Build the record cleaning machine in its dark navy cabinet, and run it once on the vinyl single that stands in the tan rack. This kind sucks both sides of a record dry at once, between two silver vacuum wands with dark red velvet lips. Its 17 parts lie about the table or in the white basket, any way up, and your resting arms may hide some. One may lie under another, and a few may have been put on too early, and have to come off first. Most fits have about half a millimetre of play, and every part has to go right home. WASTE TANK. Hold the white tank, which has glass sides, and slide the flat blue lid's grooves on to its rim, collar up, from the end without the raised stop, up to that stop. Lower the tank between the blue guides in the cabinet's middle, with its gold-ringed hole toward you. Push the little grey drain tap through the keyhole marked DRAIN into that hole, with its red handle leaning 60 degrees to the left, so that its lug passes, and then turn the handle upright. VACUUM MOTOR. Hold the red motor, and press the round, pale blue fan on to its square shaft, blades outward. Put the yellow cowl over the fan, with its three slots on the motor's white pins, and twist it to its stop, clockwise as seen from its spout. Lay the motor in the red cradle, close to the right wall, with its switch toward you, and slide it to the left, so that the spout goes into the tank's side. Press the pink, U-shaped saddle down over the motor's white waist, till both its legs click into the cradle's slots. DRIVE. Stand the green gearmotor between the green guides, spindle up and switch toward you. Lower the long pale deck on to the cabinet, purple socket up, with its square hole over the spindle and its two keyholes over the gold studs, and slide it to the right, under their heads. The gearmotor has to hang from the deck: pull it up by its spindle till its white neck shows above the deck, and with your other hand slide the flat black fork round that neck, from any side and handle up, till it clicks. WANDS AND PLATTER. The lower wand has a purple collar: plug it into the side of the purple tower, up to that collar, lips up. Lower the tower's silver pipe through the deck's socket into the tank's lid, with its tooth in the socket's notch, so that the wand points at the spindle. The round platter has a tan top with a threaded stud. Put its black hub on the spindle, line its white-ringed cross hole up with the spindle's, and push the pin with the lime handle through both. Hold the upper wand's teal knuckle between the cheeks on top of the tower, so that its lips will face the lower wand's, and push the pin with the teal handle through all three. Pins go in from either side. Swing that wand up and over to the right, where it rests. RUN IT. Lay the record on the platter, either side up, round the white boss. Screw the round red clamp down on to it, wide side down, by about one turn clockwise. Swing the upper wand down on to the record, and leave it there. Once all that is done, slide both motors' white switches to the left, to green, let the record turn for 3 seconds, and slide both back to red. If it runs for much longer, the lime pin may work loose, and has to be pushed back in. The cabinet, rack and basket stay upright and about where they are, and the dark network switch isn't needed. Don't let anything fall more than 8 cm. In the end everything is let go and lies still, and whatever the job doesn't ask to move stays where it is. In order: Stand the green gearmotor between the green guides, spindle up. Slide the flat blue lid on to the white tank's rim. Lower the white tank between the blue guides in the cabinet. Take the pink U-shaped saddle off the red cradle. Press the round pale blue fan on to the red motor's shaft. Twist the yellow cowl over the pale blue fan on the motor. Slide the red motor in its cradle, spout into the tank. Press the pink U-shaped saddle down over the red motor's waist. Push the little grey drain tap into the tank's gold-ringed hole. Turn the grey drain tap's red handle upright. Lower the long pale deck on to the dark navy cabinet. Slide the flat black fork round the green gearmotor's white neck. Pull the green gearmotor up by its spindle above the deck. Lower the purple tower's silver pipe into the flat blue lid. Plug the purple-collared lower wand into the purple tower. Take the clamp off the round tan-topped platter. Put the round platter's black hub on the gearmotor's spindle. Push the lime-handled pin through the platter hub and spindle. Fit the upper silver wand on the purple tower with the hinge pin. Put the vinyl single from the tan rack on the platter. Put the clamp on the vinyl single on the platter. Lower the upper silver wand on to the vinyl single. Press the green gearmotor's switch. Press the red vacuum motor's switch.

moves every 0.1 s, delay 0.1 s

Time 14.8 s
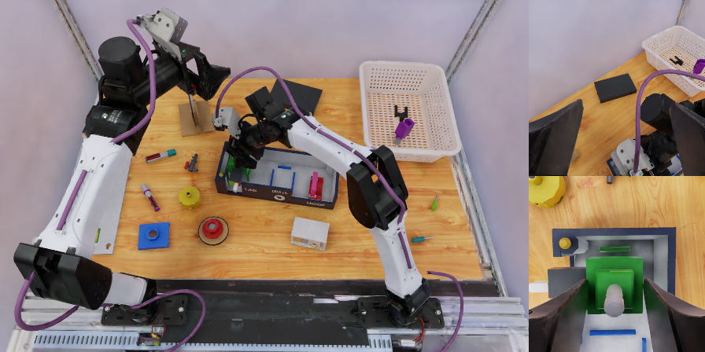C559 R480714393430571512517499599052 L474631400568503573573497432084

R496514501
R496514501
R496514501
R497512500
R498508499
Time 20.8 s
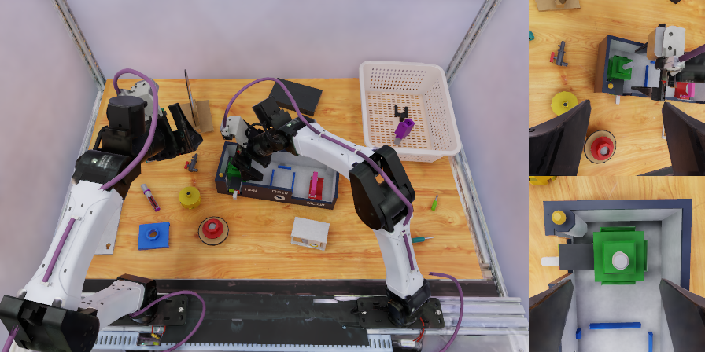C559 R485718391432572513517499599084 L454673376529557577590457498069

R538446466497501498500 L457570458472463505500
R545449461497502498500 L458568458475463507500
R555462452497502498500 L458568458478463509500
R561473446497503497500 L458567458480464511500
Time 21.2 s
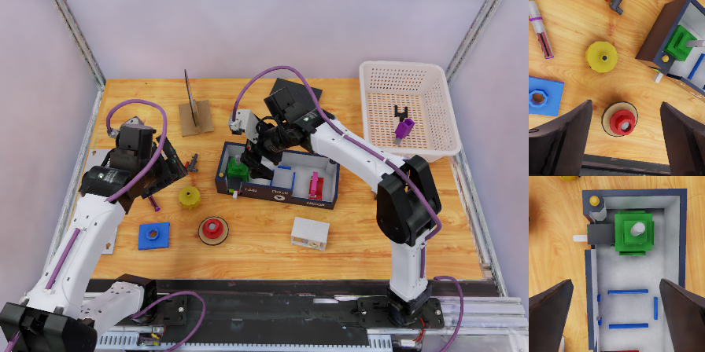C559 R493703383432572514517498598084 L443693365504577563586465538066

R565486440497503497500 L459564459483466514500
R565492439497503497500 L459563460484467516500
R560502445498503498500 L464556463487472516500
R555509451499503498500 L468550467488477515500
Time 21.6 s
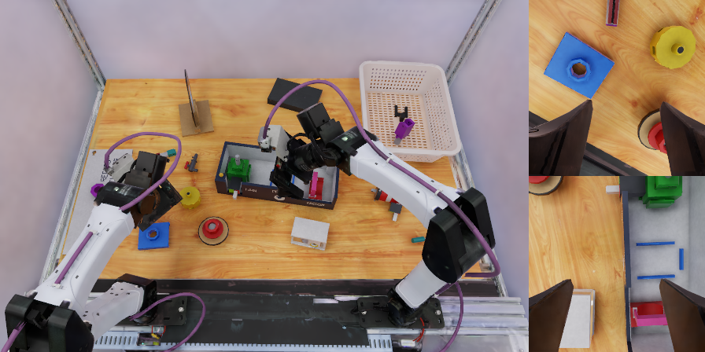C559 R510699366433573515520498598084 L434714352479587545574484566066

R545526460500502499500 L476533476492484512500
R536538468 L483520483495490509500
R527545476 L489508491498495506500
R521544483501501501500 L492504494499497505500
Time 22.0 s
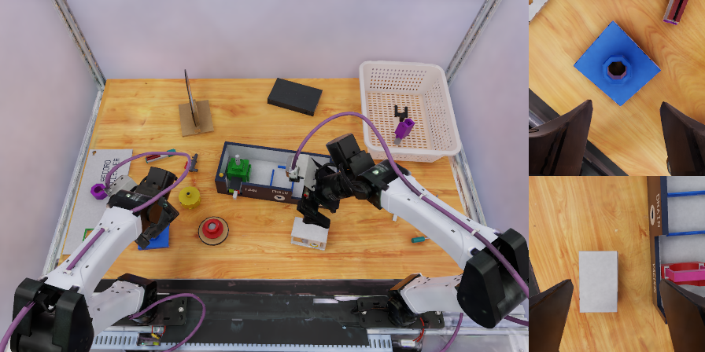C559 R524706353435574516523499597084 L429724346467588533565496576066

R516537487 L493503495499498505500
R514531489502500502500 L493502495499498505500
R511521491502500502500 L493502495499498505500
R508514493500500502500 L493503495498498504500
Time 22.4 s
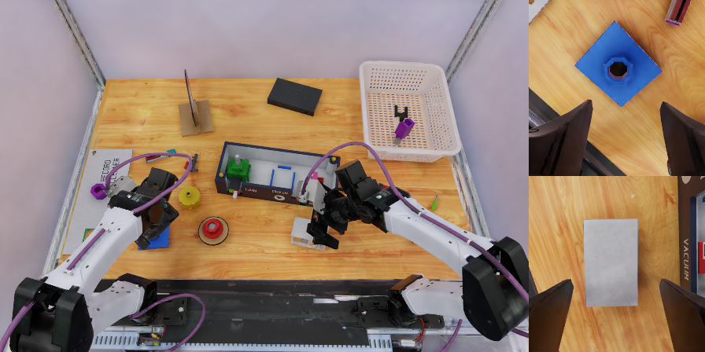C559 R531723346438577515524501597084 L429724345465588533564497577066

R504505496 L493503495498498504500
R502499498 L495502496498499503500
R501496499 L496501496
R501497498 L498501497
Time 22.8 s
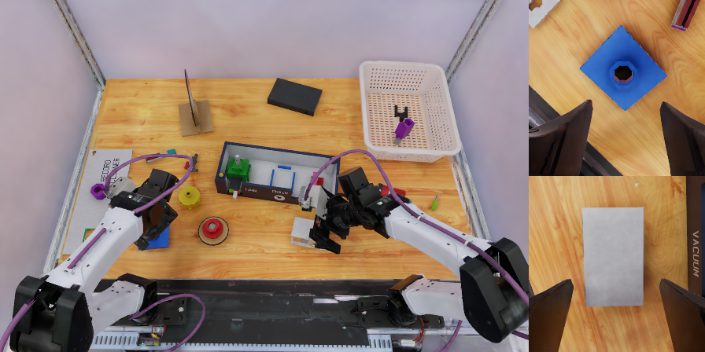C559 R533726345437576515524500597084 L427725345462587532563499578066

R501497497 L499501497
R502497497
R502498497
R502500496
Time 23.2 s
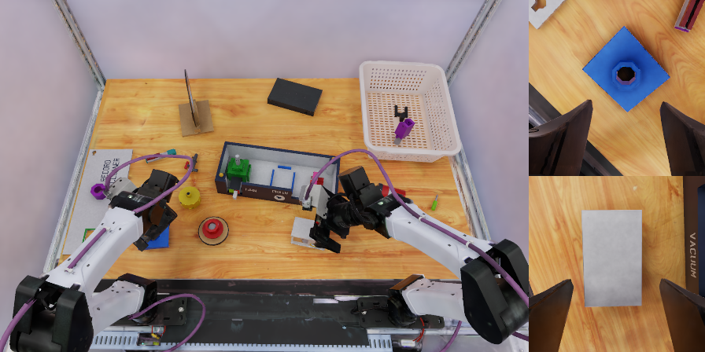C559 R532725346436575516524500597084 L427725344461587531563500578066

R501502496
R501502496
R501502497
R501502497
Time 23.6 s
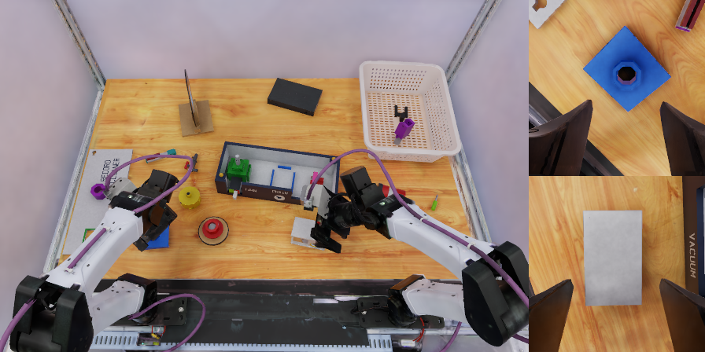C559 R533725345435575516524500597084 L427725344461587531563500578066

R501501498
hold
hold
hold
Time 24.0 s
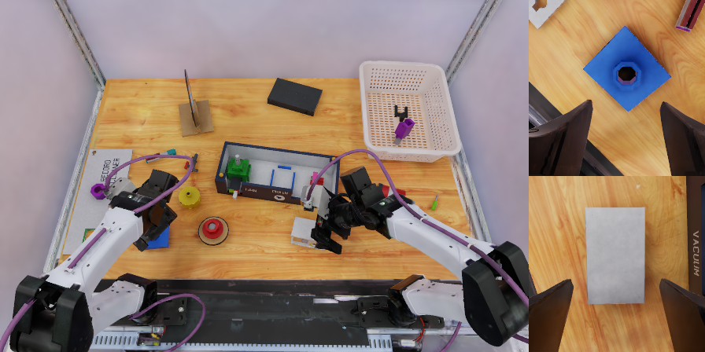C559 R533725345436575515524501597084 L427725344461587531563500578066

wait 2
R495503504502500500500 L499504506502501499500
R490506507503501501500 L497509512503502499500
R486510509503501501500 L494514514504502499500
R484514509503501501500 L494515517504503499500
